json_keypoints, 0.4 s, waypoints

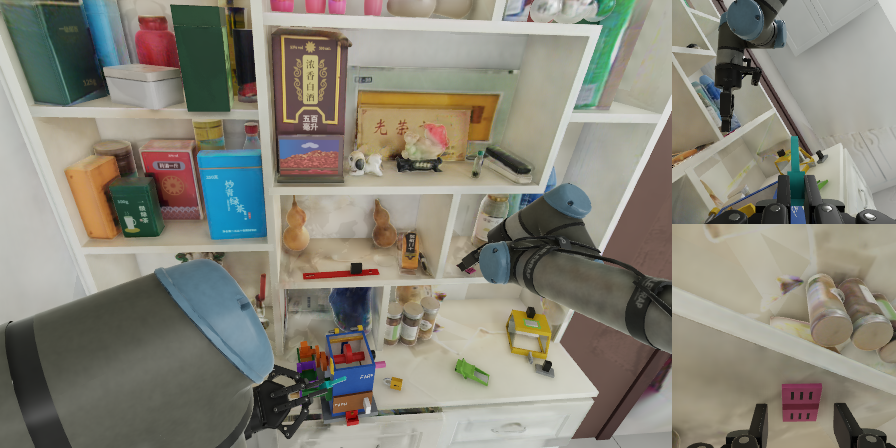R 636 -322 273, 47 27 -84, -49 87 0, 47. L 350 80 198, 24 -97 9, -83 -25 -50, 12. Camera -95 108 817, 86 -9 -50, -8 -100 3
{"right": {"points": [580.3, -354.0, 373.7, 653.0, -350.7, 272.5, 619.8, -292.3, 272.8]}, "left": {"points": [321.5, 196.4, 187.9, 337.0, 76.3, 190.4, 363.5, 84.4, 206.5]}}

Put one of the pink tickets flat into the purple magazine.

{"right": {"points": [582.4, -352.9, 371.8, 655.1, -350.0, 270.6, 621.6, -291.2, 270.8]}, "left": {"points": [321.5, 196.4, 187.9, 341.8, 77.8, 193.4, 358.5, 82.9, 203.5]}}
